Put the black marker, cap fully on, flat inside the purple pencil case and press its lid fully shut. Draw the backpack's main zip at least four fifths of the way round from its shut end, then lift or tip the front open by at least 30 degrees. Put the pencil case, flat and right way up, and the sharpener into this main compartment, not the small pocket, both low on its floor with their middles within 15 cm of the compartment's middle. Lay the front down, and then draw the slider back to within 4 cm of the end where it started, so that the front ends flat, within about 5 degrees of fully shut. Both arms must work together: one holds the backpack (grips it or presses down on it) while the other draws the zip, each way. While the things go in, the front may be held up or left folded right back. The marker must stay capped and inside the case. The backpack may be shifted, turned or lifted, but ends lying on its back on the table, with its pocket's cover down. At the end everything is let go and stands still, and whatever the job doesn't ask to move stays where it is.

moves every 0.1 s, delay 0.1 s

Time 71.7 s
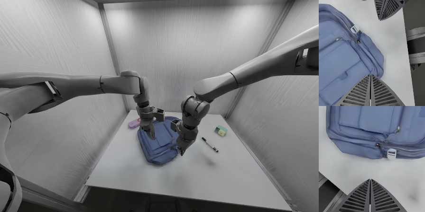C533 R531633322499600501580500559000e603509308 L489620337514599494481496402000e409516309 E500533

B522506500
B522506499
B522506500
B522506500
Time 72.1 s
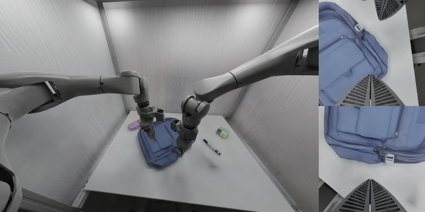C533 R531630320499600501580500560000e603506306 L490617336514599494481496402000e410513307 E500533

B521506500
B521506500
B521506500
B521506500
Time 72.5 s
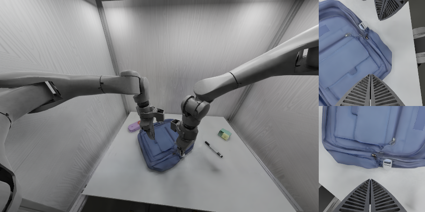C534 R531633321499600501580500559000e602508307 L489619336514599494481496402000e409516308 E500533

B521506500
B521506500
B521506500
B522507500
